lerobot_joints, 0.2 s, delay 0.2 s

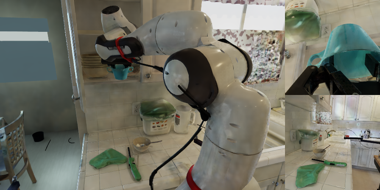R joints 8 -5 12 -95 -24 124 41, 650 160 577, 63 -14 -76, 25 97 2, 58. Camera -268 257 730, 92 -22 -31, -24 -97 0
{"j1.pos": 7.7, "j2.pos": -4.8, "j3.pos": 11.6, "j4.pos": -95.0, "j5.pos": -23.8, "j6.pos": 123.9, "j7.pos": 41.5, "grip.pos": 65}

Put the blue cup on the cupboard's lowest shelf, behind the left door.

{"j1.pos": 7.6, "j2.pos": -4.4, "j3.pos": 11.8, "j4.pos": -94.3, "j5.pos": -23.7, "j6.pos": 123.2, "j7.pos": 41.2, "grip.pos": 91}
